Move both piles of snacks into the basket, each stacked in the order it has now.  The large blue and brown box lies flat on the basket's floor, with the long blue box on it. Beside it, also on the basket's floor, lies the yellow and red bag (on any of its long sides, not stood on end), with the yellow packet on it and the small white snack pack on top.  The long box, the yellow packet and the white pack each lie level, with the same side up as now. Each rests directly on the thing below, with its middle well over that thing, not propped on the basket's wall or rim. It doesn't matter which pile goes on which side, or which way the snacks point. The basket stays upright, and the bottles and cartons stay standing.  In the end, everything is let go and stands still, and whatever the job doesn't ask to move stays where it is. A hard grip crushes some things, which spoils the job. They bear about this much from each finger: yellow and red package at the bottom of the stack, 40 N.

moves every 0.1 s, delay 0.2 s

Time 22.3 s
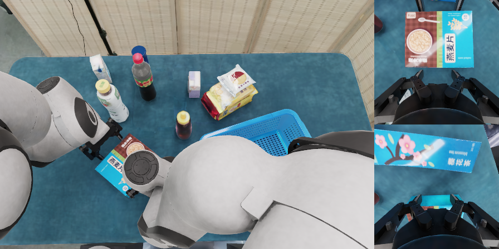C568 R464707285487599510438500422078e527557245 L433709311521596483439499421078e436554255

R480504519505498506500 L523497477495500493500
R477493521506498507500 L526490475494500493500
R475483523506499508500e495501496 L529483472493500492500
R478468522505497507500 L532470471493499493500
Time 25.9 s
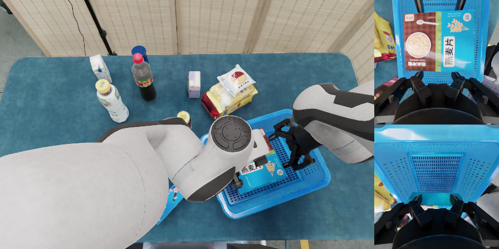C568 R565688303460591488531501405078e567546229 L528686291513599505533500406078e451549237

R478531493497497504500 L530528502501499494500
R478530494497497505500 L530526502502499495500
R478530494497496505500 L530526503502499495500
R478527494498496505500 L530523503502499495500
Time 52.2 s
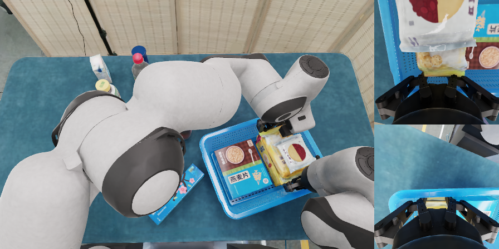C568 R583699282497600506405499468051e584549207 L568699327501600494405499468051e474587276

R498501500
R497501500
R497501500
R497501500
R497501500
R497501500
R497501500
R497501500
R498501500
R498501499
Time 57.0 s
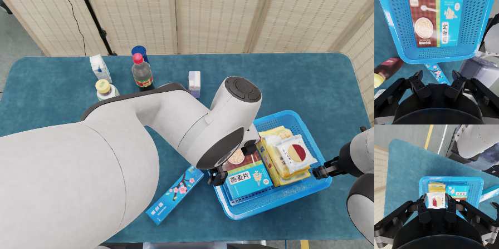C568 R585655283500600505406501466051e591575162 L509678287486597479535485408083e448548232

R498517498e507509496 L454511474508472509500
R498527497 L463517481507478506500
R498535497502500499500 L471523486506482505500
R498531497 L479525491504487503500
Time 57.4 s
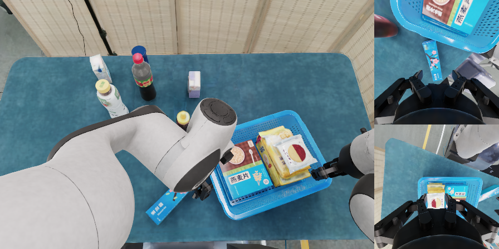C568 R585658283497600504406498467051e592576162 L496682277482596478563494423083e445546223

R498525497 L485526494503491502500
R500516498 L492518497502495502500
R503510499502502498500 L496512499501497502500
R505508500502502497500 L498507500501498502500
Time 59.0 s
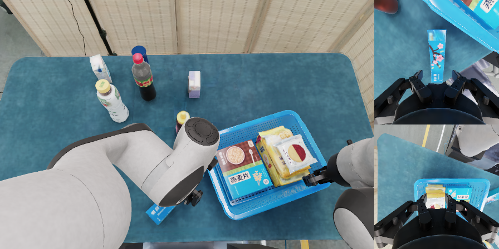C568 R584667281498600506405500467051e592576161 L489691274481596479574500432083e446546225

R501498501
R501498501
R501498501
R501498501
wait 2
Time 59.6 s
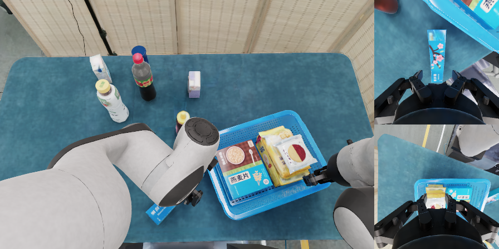C568 R584667281498600506405500468051e592575162 L489691274481596479574500432083e446546225

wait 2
L499509500
L499518500
L499528499
L498534497
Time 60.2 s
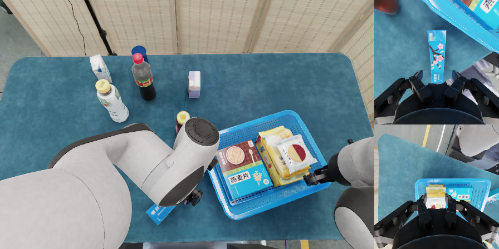C568 R584667282498600506405500468051e592575162 L490692274481596480573500432083e446546226

L497537496
L498537496
L498533497
L498529498
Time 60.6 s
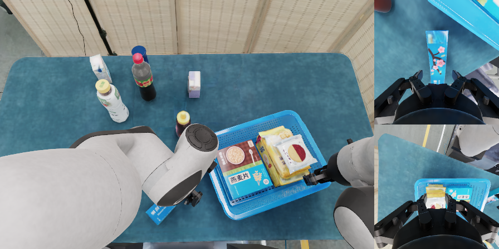C568 R584667282498600506406500467051e592575162 L489700274481596480573501432083e448548234

L499519499
L500510501
L501503502
L502499503
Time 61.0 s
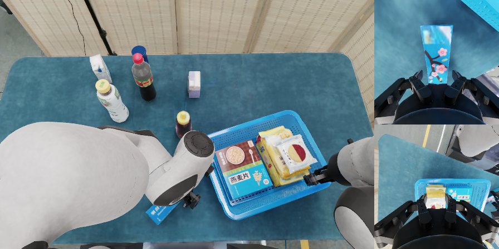C568 R584667282498600506405500467051e592575162 L489708273481596479573499432083e451551244

L501498503
L500498502
hold
hold
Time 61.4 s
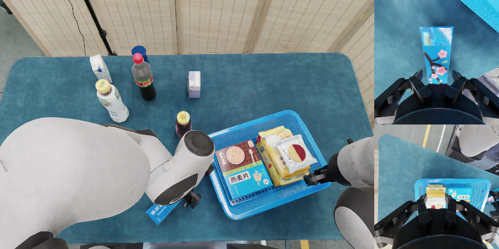C568 R584667282498600506405500467051e592575162 L489709274482596479574499432083e451552245

hold
hold
L499499499500500500460
L499499499500500500460
L500499499500500500460
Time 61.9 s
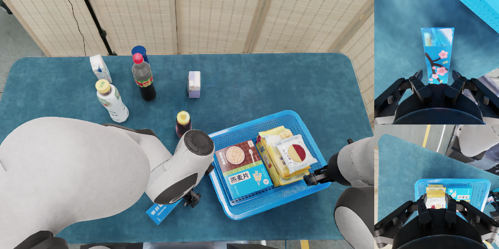C568 R584667282498600506405500467051e592575162 L489709274482596479574499433081e451552245

L500499499500500500460
L500499499500500500471
L500499499500500500473
L500499499500500500473
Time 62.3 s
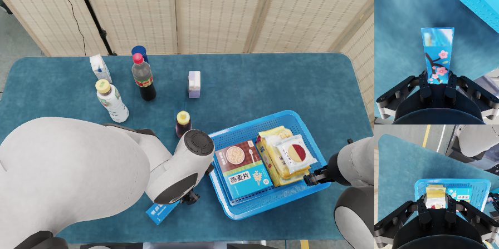C568 R584667282498600506405500467051e592575162 L489709274482596479574499433049e451552245

L500499499500500500473
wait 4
L499488499
L498477499
L493462498500498500490
L488450497501497499490
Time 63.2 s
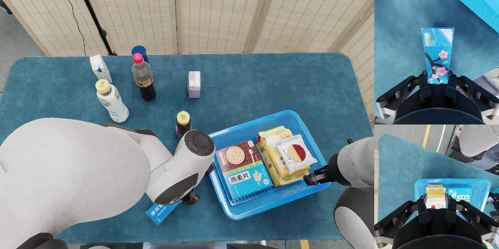C568 R584667282498600506405500467051e592575162 L489708274481596479574499433049e451551243

L480446495502495499490
L472447492503494499490
L476450492503493499490
L483454493503493499490
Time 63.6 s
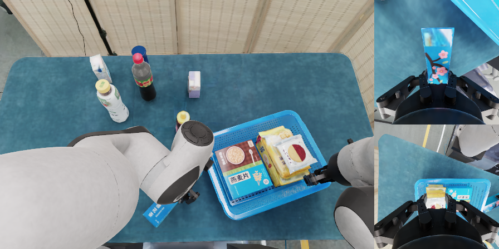C568 R584667282498600506405500467051e592575162 L487697273482595476578499437049e447547231

L500453497502492499490
L515451500502492498490
L529455506501490498490
L540458511501488499490
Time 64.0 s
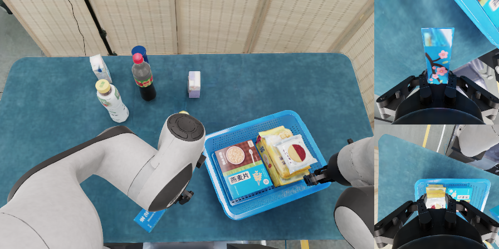C568 R584667282498600506405500467051e592575162 L484682271483596476583501444049e441545212

L549470518500487499490
L555481523499486499490
L562496526498485499490
L567509529496484499490
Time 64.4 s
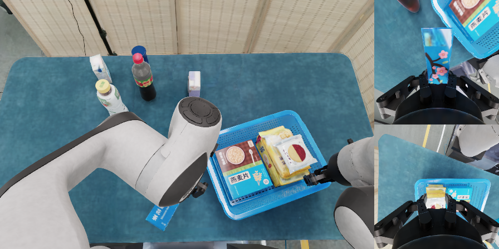C568 R584667282498600506405500467051e592575162 L493670274487597478588502453049e439546207

L570520531495484499490
L572527535495485499490
L572531536496487500490
L572532536496489500490
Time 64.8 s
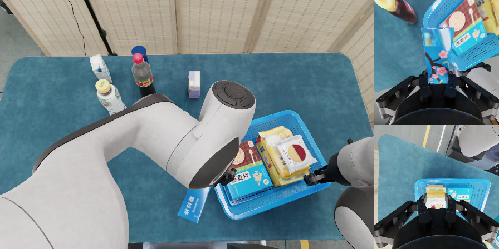C568 R584667282498600506405500467051e592575162 L513669280492597477595501469049e445546222

L571529532497494499490
L569526528497498499490
L559519522498501499490
L549513518499502499490
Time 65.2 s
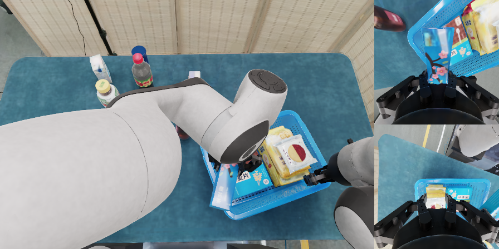C568 R584667282498600506405500467051e592575162 L528675287493596474597501477049e453550240

L531508514
L516504512
L506503511
L502502510
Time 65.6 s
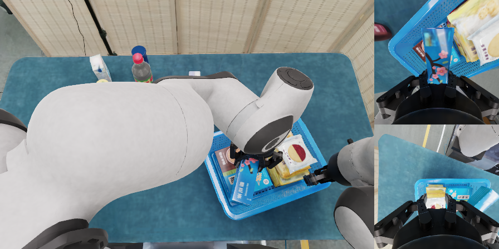C568 R584667282498600506405500467051e592575162 L542678290494596473597499475049e459556251

L502503509
L502503509
L502503508
L502504506
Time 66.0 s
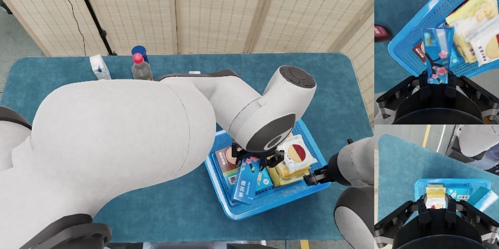C568 R584667282498600506405500467051e592575162 L542678291493596474597500475049e459557252

L502503503
L501502501
hold
hold
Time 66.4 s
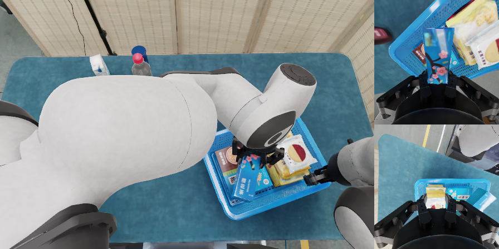C568 R584667282498600506405500467051e592575162 L543679293493596473597500475049e460558253

L499498499
L499498499
L499498498
L499498499
L499498499
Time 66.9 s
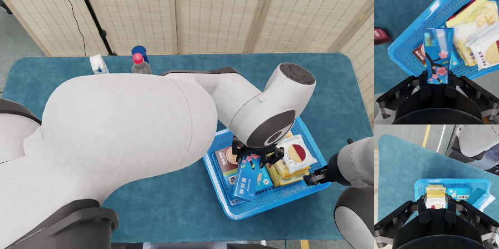C568 R584667282498600506405500467051e592575162 L543679293493596473597500475049e460558254

L498499499
L498499499
L498508499
L499518498500501500490
L499528498
L500536498
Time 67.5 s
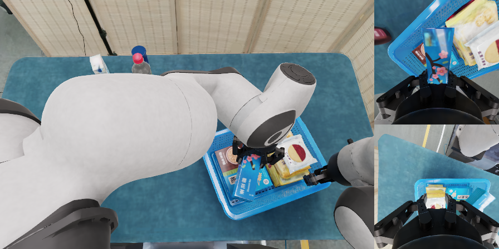C568 R584667282498600506405500467051e592575162 L543679293493596473597500475049e460559254

L502538498
L503537499
L503530500
L503524501
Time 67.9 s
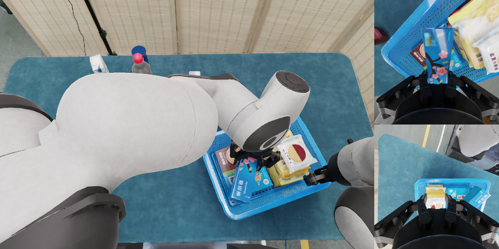C568 R584667282498600506405500467051e592576162 L542686292492596473596500474049e461560257

L503519501
L503517501
L504514500
L503512500
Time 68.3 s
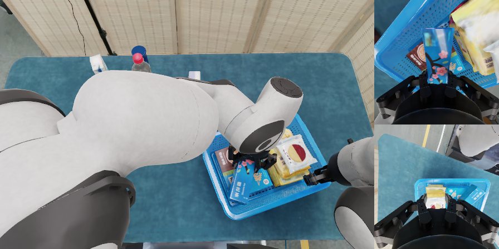C568 R584667282498600506405500467051e592576162 L542692292493596472597500474049e462563260

L503510500
L503509501
L503509501
L503509501
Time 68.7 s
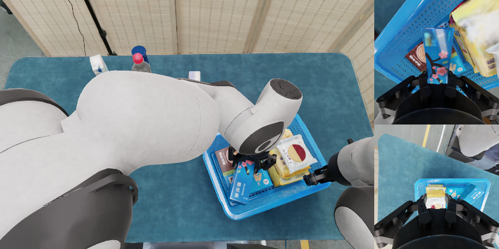C568 R584667282498600506405500467051e592576162 L542693292493596472597500474049e463563260

L502508500
L501506499
L500503499
hold
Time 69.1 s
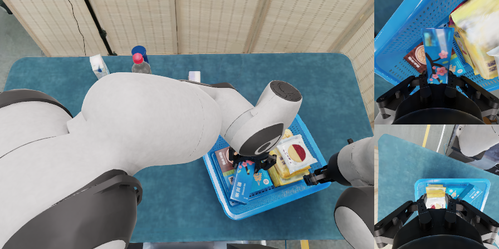C568 R584667282498600506405500467051e592576162 L543694293493596473597500474049e464564260

hold
L500501500500500500520
L500501500500500500520
L500501500500500500520
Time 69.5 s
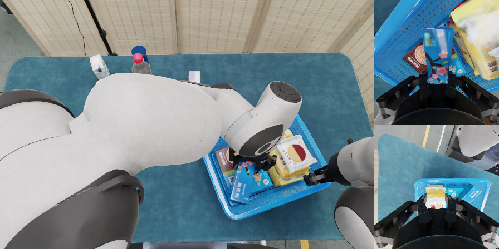C568 R584667282498600506405500467051e592576162 L543695292493596473597500474049e464564260

L500500500500500500511
hold
hold
hold
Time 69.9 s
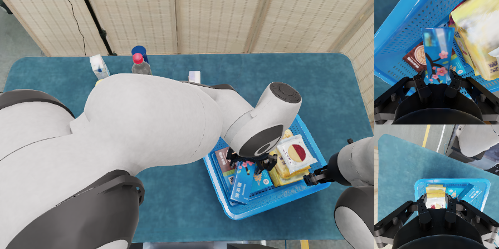C568 R584667282498600506405500467051e592576162 L543695292493596473597499474068e464564260

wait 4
L500489500
L500478500
L500461500
L499446499
L499434497
L498428496
L497432495
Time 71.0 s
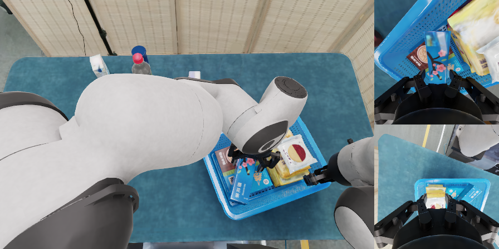C568 R584667282498600506405500467051e592576162 L543688294492596474596501474068e463562257

L496439495
L497452495497501499500
L497462494497501499500
L498476494496502498500
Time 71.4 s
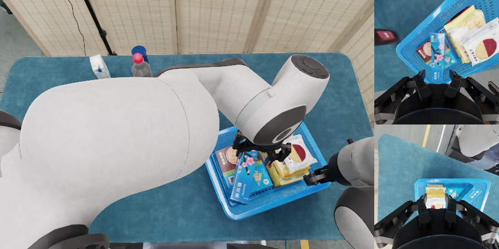C568 R584667282498600506405500467051e592576162 L543670294492597476597502475068e459556249

L499485494496502498500
L499491494495502498500
L499493494495502498500
L499493494495502498500
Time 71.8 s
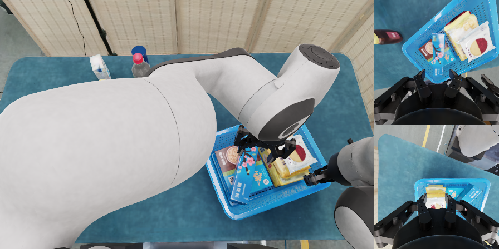C568 R584667282498600506405500467051e592576162 L543664294491597477597503475068e458554247

L500493494496502498500
L500493496497501498500
L500494497
L499496498
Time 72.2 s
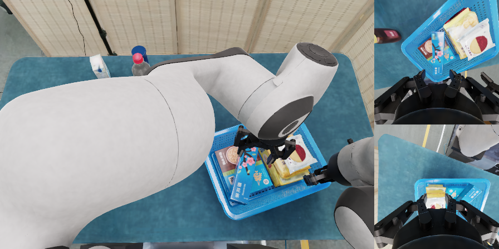C568 R584667282498600506405500467051e592576162 L543664293492596474597501474068e457554247

L498497499
L499499499
hold
hold
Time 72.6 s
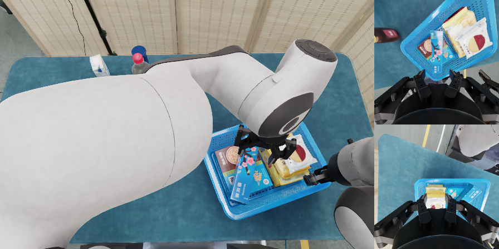C568 R584667282498600506405500467051e592576162 L543662293493596473596499474068e457554246

L499501499
L499501499
L499501499
L499501499
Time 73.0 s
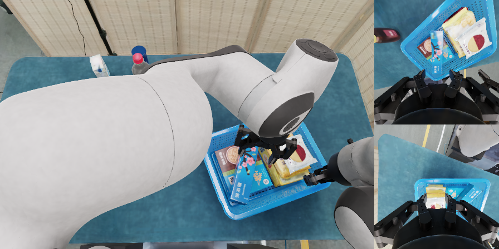C568 R584667282498600506405500467051e592576162 L543662293493596473596499474068e457554246

L499501499
L499501499
hold
hold
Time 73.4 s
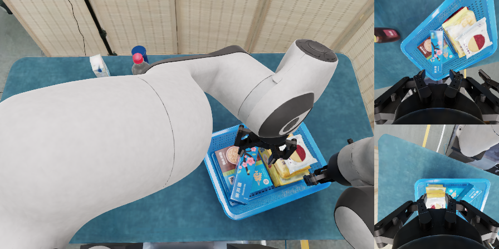C568 R584667282498600506405500467051e592576162 L543662293493596473596499474068e457554246

hold
hold
hold
hold
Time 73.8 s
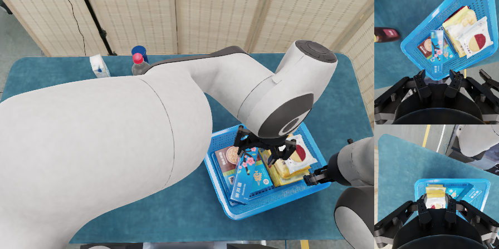C568 R584667282498600506405500467051e592576162 L543662292493596473596500474068e457554246

done
